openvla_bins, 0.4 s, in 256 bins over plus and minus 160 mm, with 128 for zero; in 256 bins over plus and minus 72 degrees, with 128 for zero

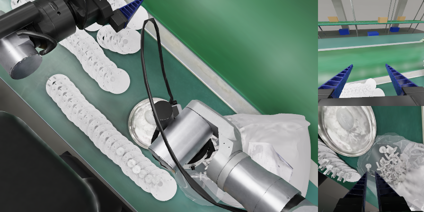R 69 129 950, 5 22 97, 96 -29 2, 25. L -70 -264 835, 75 -55 37, 62 77 -12, 103. Camera 1002, 0 -15 -99

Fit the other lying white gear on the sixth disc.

128 127 130 180 113 131 63 128 128 128 128 128 128 255
